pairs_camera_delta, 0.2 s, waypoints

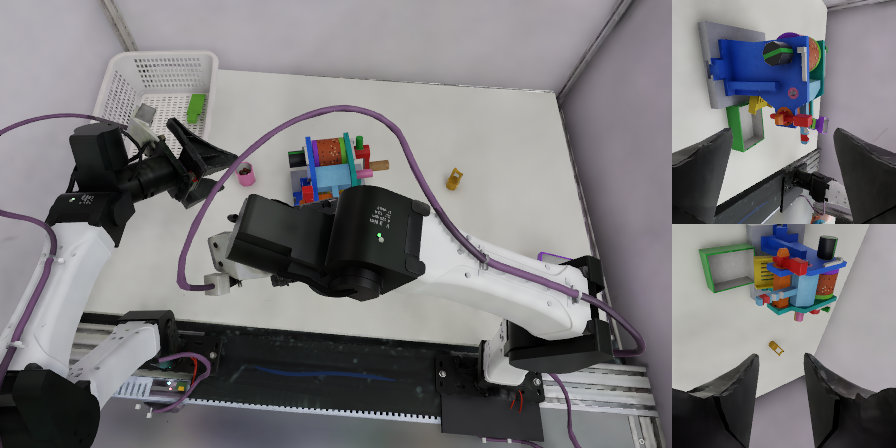R -21 2 571, -27 -16 95, -17 -96 -21, 38. L -197 -92 717, 63 -41 66, 51 -42 -75, 84. Camera 829, 1 -46 -89

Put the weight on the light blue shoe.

R: position x=+19 y=-33 z=-2 rotation rx=+1.7 ry=-3.5 rz=+16.5 grip=+5 | L: position x=+0 y=+0 z=+0 rotation rx=+0.0 ry=+0.0 rz=+0.0 grip=+2
